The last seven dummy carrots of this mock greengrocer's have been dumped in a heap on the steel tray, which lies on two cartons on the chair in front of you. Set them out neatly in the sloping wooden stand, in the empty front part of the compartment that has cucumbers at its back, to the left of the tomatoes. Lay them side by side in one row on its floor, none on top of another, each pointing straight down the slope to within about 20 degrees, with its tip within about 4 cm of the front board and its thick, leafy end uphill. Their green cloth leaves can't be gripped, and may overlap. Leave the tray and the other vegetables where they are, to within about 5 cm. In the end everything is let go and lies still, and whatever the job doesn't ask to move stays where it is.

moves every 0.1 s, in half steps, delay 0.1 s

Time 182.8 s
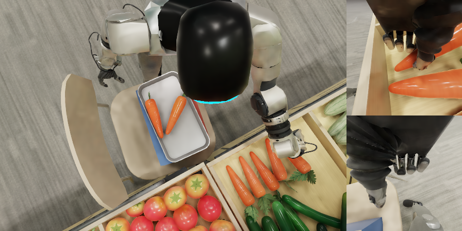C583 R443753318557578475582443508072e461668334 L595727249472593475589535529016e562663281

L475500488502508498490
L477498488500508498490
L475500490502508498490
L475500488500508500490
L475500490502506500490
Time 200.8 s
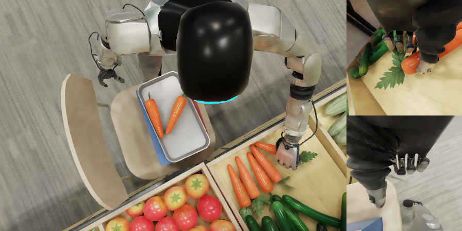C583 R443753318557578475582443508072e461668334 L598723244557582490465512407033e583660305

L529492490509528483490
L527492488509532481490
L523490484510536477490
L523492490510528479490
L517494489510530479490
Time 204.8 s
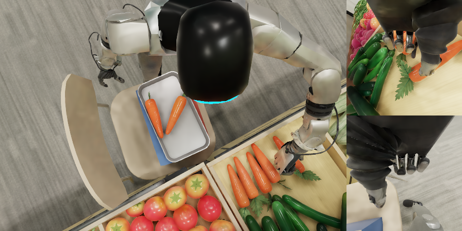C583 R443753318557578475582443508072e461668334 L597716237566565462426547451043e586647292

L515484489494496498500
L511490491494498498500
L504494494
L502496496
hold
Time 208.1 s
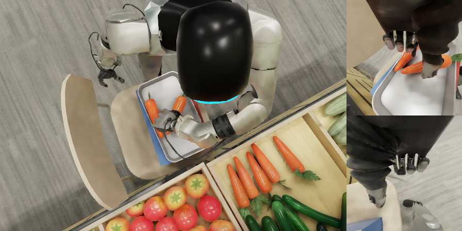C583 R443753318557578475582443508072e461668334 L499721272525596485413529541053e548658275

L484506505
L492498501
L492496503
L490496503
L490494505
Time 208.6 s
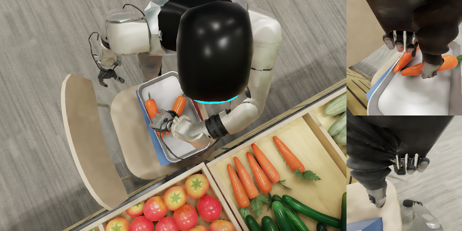C583 R443753318557578475582443508072e461668334 L497723272525596486414529542053e543659275

L492496503
L494496504
L496498502
hold
hold
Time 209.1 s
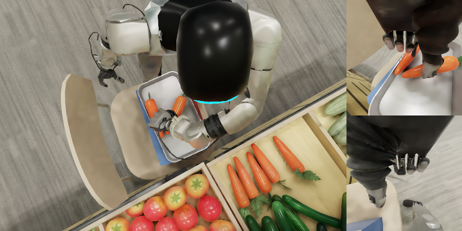C583 R443753318557578475582443508072e461668334 L496723273525596485414529543053e542659275

L498506504
L498514506
L498522504
L504526500498496500500
L506526498
L506526498
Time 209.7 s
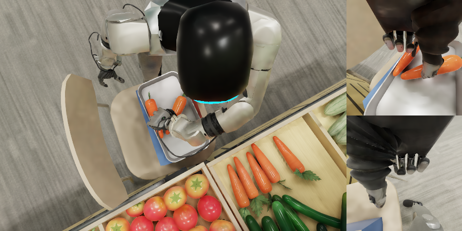C583 R443753318557578475582443508072e461668334 L495725274524596485414528543053e541660276

L506526496
L508526497
L510526497
L510528497
L512530497
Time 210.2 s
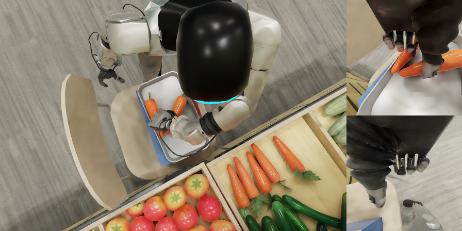C583 R443753318557578475582443508072e461668334 L495729273523596485414527543053e539661277

L514532495
L500500500500500500500
L500500500500500500500
L502502504
L504506498
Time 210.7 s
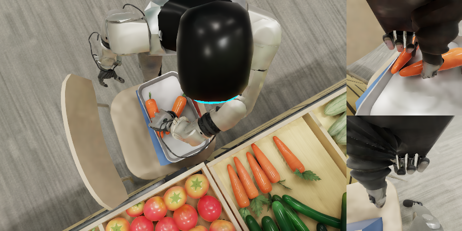C583 R443753318557578475582443508072e461668334 L495730273521597487414525545053e537661278

L504506498
L504506498
L504506498
L504506498
L508502497498496500488
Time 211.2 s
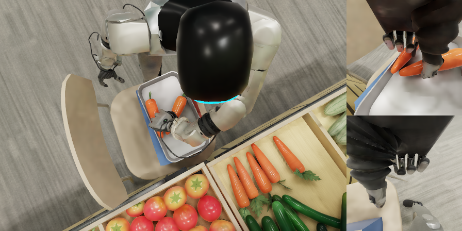C583 R443753318557578475582443508072e461668334 L495730273521597488414524544053e538661278

L514500497498496502488
L510498499498496504494
L508498501500496504500
L500506504
L502516500
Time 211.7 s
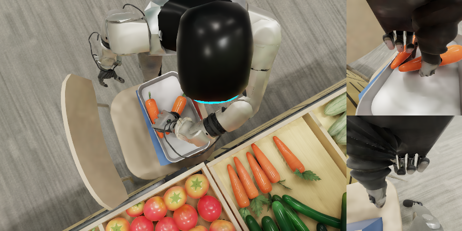C583 R443753318557578475582443508072e461668334 L498730272520597486413524543045e541661277

L502516500
L510520497
L512522497
L510520497
L510518497
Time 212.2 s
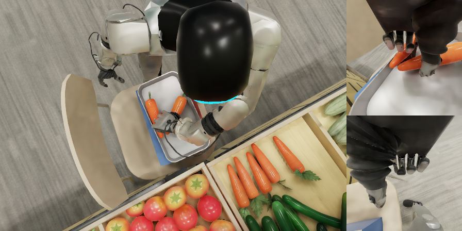C583 R443753318557578475582443508072e461668334 L497733272519597487412523542045e539662278

L510516497
L508514499500498498467
L508510499500498498467
L508508501500498498485
L506506500498500498493
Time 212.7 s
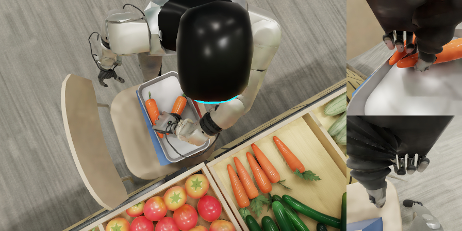C583 R443753318557578475582443508072e461668334 L498734272519597487412522542020e537662279

L506506500498500498493
L506506500498500498493
L506506500
L506506500
L506504500
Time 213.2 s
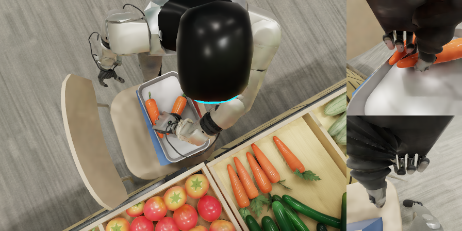C583 R443753318557578475582443508072e461668334 L498734272518597487412522542020e537662279

L506504500
L506504500
L506504500
L506504500
L506504500
L502486504
L500468506
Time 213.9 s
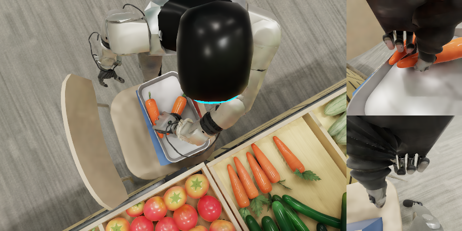C583 R443753318557578475582443508072e461668334 L498734272519597486412523542020e539662279

L511452509503486510490
L516444505506472527490
L526442500507454543490
L522442498504446548490
L525444492500440550490
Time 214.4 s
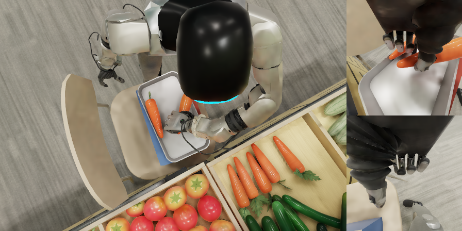C583 R443753318557578475582443508072e461668334 L508729273513599491404515524020e558663281

L527446484496436550490
L532448478495434548490
L538450473493432544490
L540454471493430540490
L546456471493428538490
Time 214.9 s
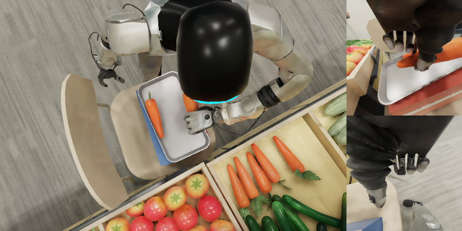C583 R443753318557578475582443508072e461668334 L519722273489599492404487476020e578662297

L550460470494426534490
L556462468494426532490
L558464468494426528490
L562468470496424526490
L564470475496424524490
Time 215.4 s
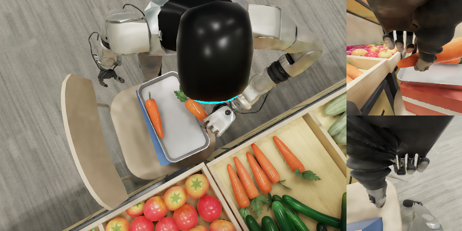C583 R443753318557578475582443508072e461668334 L531717270476595481435470430020e584661313

L566472475498424522490
L568472477499424520490
L568474477501426518490e486506555
L570478479503426518490e480508553
L570478479503426518490
